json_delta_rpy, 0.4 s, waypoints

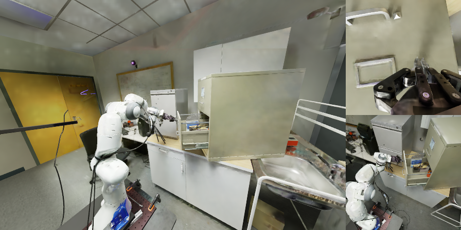R 725 2 339, 56 -74 -38, 82 54 16, 1. Camera -168 -561 658, 80 55 -24, 55 -83 -6

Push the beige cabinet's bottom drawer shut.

{"arm": {"position": {"x": 96.6, "y": -140.1, "z": 8.6}, "rotation": {"roll": -2.9, "pitch": 1.3, "yaw": -1.0}, "grip": 0.00}}
